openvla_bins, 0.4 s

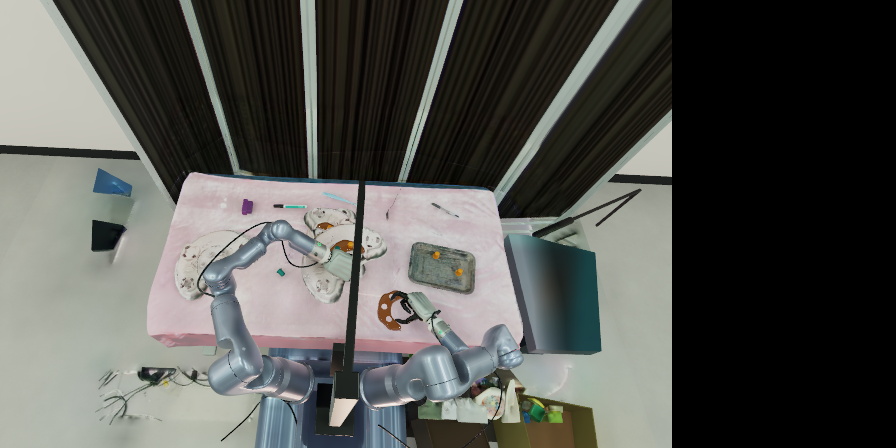R 213 307 1360, -90 29 33, -22 -95 23, 64, tips -24 82 131, -37 138 141, -40 79 98, -50 82 79, -68 78 74. L 18 144 1303, -2 7 100, 80 60 -2, 82, tips -8 74 133, 4 146 142, 15 78 86, 28 81 72, 46 79 68. Camera 1382, 3 -51 -86

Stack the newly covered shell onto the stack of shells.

123 120 134 134 136 72 169 128 128 128 128 128 128 128 128 128 128 128 128 128 128 128 137 95 143 131 99 77 162 128 128 128 128 128 128 128 128 128 128 128 128 128 128 128
